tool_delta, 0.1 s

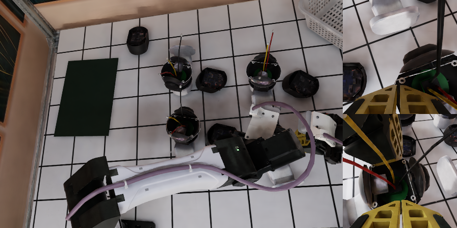R 137 754 229, -81 55 21, 21 -6 98, 0. L 53 769 239, 19 82 54, 94 2 -35, 0. Camera 877, -19 91 38, 98 20 0

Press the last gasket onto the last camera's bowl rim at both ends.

R514497489495502493500 L515498472494504496500
